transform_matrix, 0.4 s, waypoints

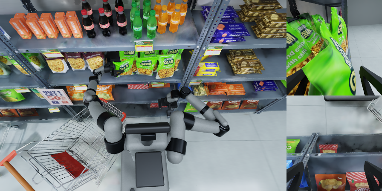R 304 -177 -16, -1 3 -100, 1 100 3, 89. L 578 143 143, 10 -99 3, -99 -10 -10, 75. Camera -186 31 1043, 49 -3 -87, -5 -100 1
right matrix: -1.000 0.010 -0.009 0.304 0.010 1.000 0.026 -0.177 0.009 0.026 -1.000 -0.016; gripper: 0.089
left matrix: -0.102 -0.990 0.100 0.578 0.024 -0.103 -0.994 0.143 0.994 -0.099 0.035 0.143; gripper: 0.075

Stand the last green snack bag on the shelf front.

left matrix: -0.120 -0.987 0.105 0.580 0.026 -0.109 -0.994 0.147 0.992 -0.116 0.039 0.149; gripper: 0.076
